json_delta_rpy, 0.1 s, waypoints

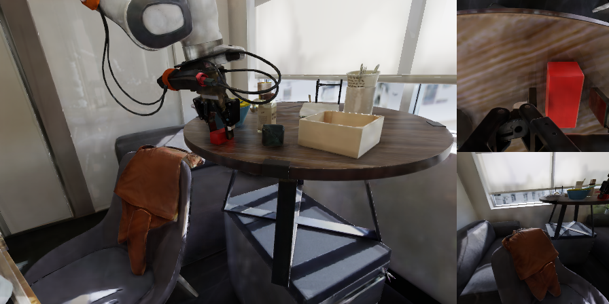R 514 -262 21, 20 -3 -98, 13 99 0, 56. Camera 73 -610 186, 75 56 -36, 58 -81 -5

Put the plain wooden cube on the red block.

{"arm": {"position": {"x": -1.6, "y": -0.8, "z": 24.6}, "rotation": {"roll": -0.1, "pitch": -0.4, "yaw": -0.2}, "grip": 0.63}}
